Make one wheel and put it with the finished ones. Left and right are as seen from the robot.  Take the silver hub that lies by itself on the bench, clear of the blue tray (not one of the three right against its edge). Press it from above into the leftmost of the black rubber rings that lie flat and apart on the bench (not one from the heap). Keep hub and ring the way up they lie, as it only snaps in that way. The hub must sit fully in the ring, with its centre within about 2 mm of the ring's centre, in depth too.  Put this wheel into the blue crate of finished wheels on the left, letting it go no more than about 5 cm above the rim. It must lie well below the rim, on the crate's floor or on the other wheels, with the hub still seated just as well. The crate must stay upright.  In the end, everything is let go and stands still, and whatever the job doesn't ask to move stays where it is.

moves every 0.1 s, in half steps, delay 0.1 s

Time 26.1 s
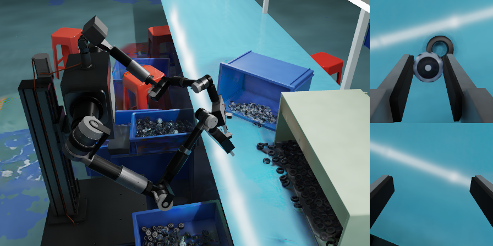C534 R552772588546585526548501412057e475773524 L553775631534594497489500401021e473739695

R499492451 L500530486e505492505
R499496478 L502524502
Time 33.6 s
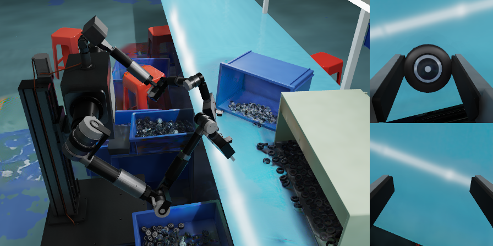C534 R551771580547585526548500412057e474773519 L536778649527596499491501400033e469749712

L409514603499494520490
L409514603499494520490e458550555
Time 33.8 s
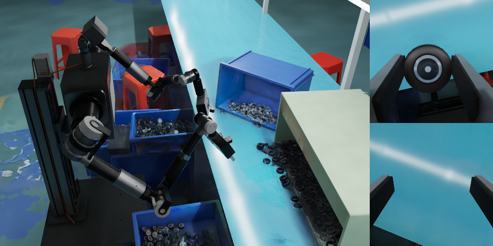C534 R551771580547585526548500412057e474773519 L528779657522598499492501400033e466753717

L411514603501494520490e455550550
L409516601501494520490
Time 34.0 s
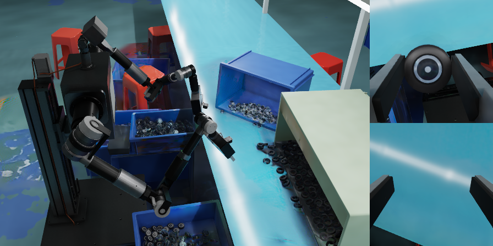C534 R551771580547585526548500412057e474773519 L519780668514599500495501400033e462758723

L413522603500494518490
L417530606500494516490
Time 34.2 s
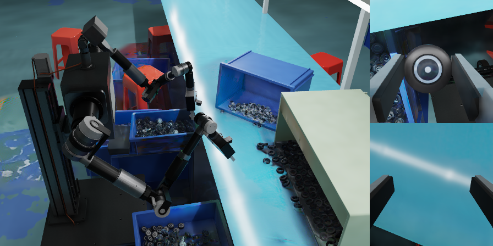C534 R551771580547585526548500412057e474773519 L509782678507600501496501400033e457762729

L427548607501494510490
L435564604501496506490
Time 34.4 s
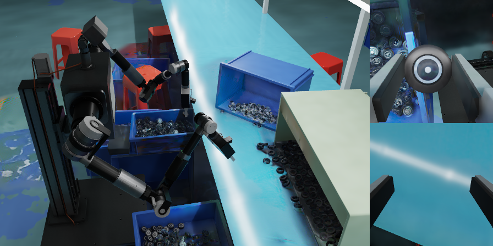C534 R551771580547585526548500412057e474773519 L501786689502600501498501400033e450766737

L446582602e399544575
L456592599e391538572
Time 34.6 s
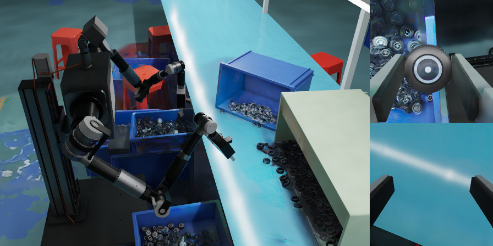C534 R551771580547585526548500412057e474773519 L495793700500600501499501400033e441771745

L463604592
L468610586
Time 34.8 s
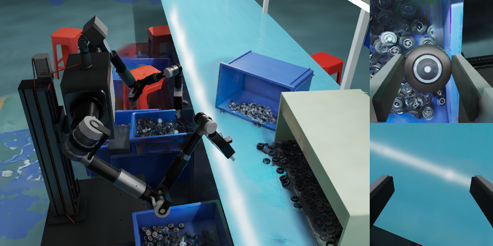C534 R551771580547585526548500412057e474773519 L491803709500600500499500400033e430774753

L472618571
L476622555
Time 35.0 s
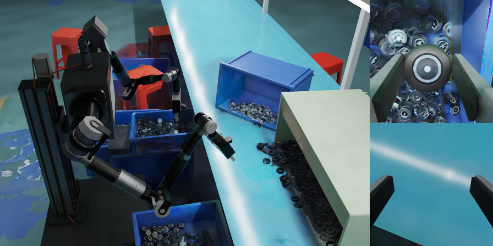C534 R551771580547585526548500412057e474773519 L488814717500600500499500400033e419776759

L483606534
L489588519e459520490
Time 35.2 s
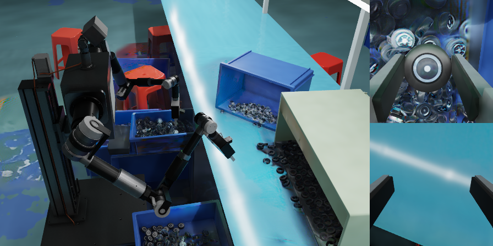C534 R551771580547585526548500412057e474773519 L486827722500600500499500400033e412777761

L495560507e474518484
L496542501
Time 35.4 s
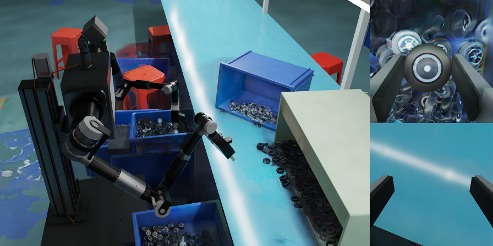C534 R551771580547585526548500412057e474773519 L486834724499600501500501400033e408779761

L498520502
L498506502
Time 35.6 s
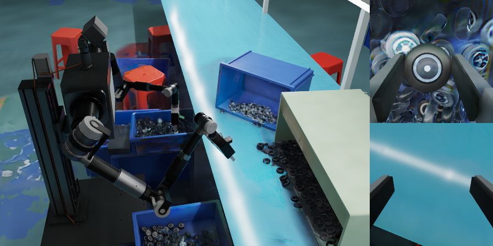C534 R551771580547585526548500412057e474773519 L486838724499600501500501400033e407780760

hold
hold
